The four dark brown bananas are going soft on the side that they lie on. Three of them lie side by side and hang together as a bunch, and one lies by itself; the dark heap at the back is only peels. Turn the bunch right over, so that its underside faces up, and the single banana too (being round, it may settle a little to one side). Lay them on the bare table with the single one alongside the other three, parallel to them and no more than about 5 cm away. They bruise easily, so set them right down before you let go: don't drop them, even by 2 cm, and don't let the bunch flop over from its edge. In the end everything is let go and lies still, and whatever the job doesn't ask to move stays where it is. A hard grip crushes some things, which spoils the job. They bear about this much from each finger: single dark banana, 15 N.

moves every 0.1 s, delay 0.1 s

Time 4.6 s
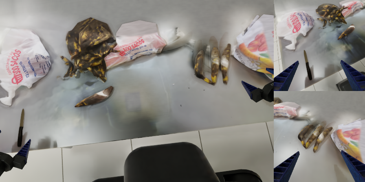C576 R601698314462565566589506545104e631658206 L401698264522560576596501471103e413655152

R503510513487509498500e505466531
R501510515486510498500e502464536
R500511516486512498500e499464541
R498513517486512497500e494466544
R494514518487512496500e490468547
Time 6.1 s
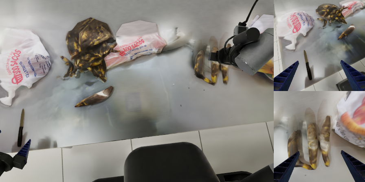C576 R584720336505594535599501484104e611625262 L401698264522560576596501471103e413655152

R499503501e496500504
hold
hold
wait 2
R500505502500500500493
R501509504500500500493
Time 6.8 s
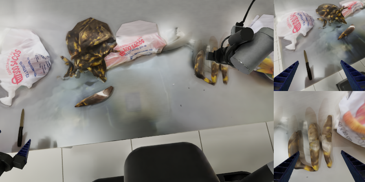C576 R584721336505594534599501483103e609625264 L401698264522560576596501471103e413655152

R502512503499500499487
R502511503499501499490
R502510503500501500493
R502508502
R502507501
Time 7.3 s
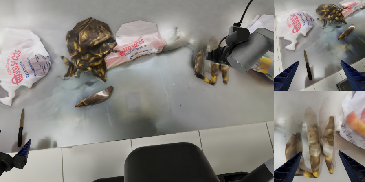C576 R584726338506594534598500482091e607626267 L401698264522560576596501471103e413655152

R502507502
R502507502
R502506502
R502505501
R502506501
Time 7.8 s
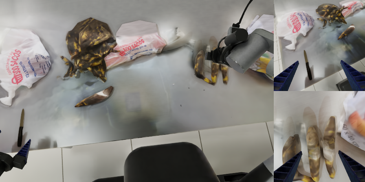C576 R584728339506594534598501482091e607628269 L401698264522560576596501471103e413655152

R501506501
R502506501
R502505501
R502505501
R501505501
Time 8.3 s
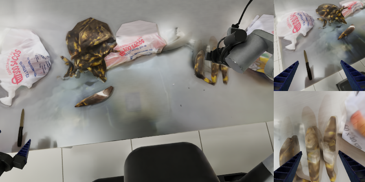C576 R584731340506594534598501482091e606629270 L401698264522560576596501471103e413655152

R501505501
R502505501
R502505501
R502504501
R501503500500500500493
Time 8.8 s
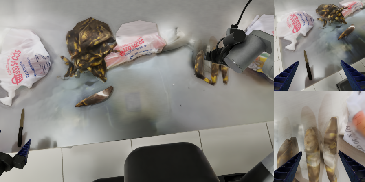C576 R585733341506594534598500482091e605629271 L401698264522560576596501471103e413655152

R501501499500500500493
R501501499499500500486
R501501499500500499486
R501501500500500499486
R499500499500499500486
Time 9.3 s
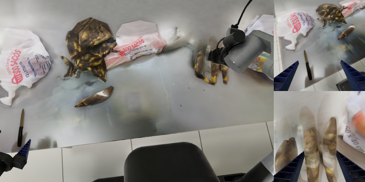C576 R585733341506594534598500482075e605630271 L401698264522560576596501471103e413655152

R500499500500500500486
R500500500500500500486
R500500500500500500486
R500500500500500500486
R500500500500500500486
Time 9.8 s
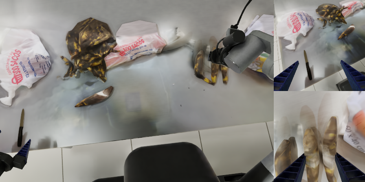C576 R585733341506594534598500483064e605630271 L401698264522560576596501471103e413655152

R500500500500500500493
R500500500500500500493
R500500500500500500493
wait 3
R499494500
R498488500
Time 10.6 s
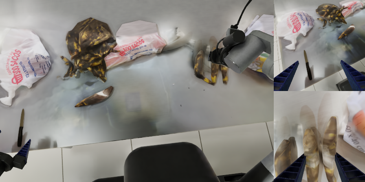C576 R585733340506594534598500483063e605629271 L401698264522560576596501471103e413655152

R497484501
R497483502
R496484500500500501490
R493485500500501503490
R493485500500501503490
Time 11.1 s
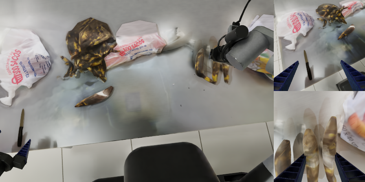C576 R584727340506594533598500482063e606627269 L401698264522560576596501471103e413655152

R493485500499501503490
R494487500
R494487501500501503490
R491487499499502504490
R490486499499502504490
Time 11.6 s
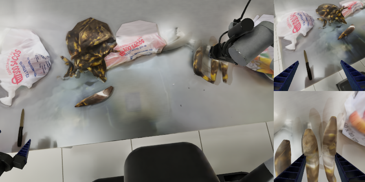C576 R580721338501595530598505480063e607626267 L401698264522560576596501471103e413655152

R490487499499502504490
R493489500500501504490
R492490500500501504490
R490490499499502504490
R488489499498502504490
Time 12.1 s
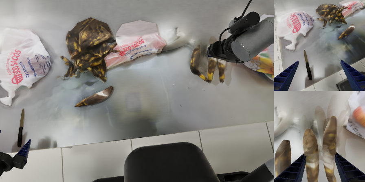C576 R576716337496596528597511477063e607625266 L401698264522560576596501471103e413655152

R488489499499502505490
R491491500500501504490
R491492498499501503490
R488492497498502504490
R486491498499502505490
